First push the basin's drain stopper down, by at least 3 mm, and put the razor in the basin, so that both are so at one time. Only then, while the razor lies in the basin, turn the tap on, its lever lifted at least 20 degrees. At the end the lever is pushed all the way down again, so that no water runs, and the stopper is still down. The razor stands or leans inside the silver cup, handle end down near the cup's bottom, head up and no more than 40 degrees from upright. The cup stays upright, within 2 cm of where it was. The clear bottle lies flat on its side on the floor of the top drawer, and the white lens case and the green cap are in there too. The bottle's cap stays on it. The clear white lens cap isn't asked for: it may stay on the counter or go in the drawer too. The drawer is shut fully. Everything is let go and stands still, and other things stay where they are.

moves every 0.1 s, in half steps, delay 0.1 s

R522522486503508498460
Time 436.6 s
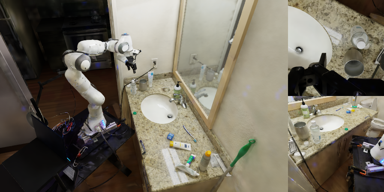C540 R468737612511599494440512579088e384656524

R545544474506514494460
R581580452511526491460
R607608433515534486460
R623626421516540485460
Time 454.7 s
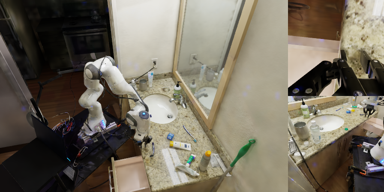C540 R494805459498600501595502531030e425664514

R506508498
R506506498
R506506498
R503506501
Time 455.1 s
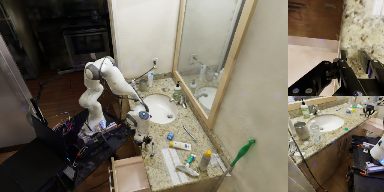C540 R495806459499600501595501531030e425664514

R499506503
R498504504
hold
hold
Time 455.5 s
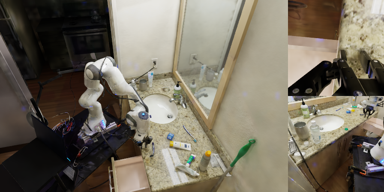C540 R495807459500600500595500531030e426664514

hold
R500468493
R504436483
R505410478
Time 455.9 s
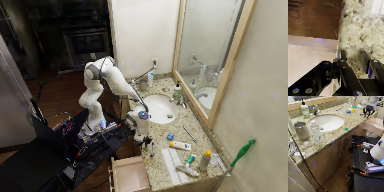C540 R495806458500600500595500531030e425664514

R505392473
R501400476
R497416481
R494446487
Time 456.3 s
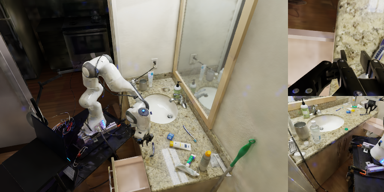C540 R497794455502600500595498531030e420662516

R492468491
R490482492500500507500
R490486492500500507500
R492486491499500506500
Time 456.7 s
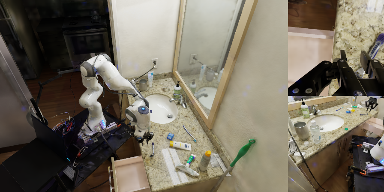C540 R497791455502600501595498531030e418661517

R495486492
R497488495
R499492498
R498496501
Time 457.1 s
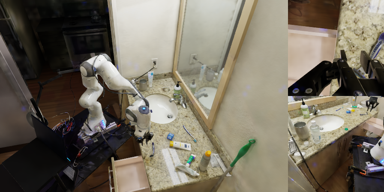C540 R497789454500600500595500532030e417660517

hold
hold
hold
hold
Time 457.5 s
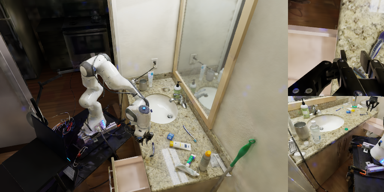C540 R497789454500600500595500531030e417660517

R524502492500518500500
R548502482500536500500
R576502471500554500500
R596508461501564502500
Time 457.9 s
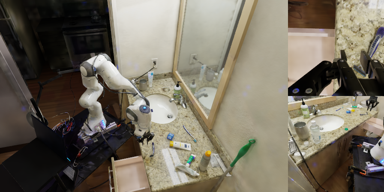C540 R499787453501600499598500520030e418661516

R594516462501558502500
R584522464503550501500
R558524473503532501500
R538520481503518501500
